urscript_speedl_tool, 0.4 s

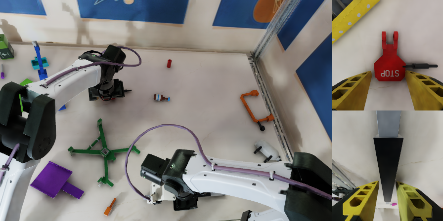R 146 686 137, 26 96 2, -7 0 100, 33. L -139 686 490, -7 94 32, 98 0 21, 66. Camera 699, 10 84 54, 99 -12 0

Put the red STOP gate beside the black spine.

speedl(in_tool([0.000, 0.000, 0.000, 0.00, 0.00, 0.00]), a=5) # right
rq_move(162) # right
speedl(in_tool([0.000, -0.001, -0.001, 0.00, 0.01, 0.00]), a=5) # left
rq_move(125) # left
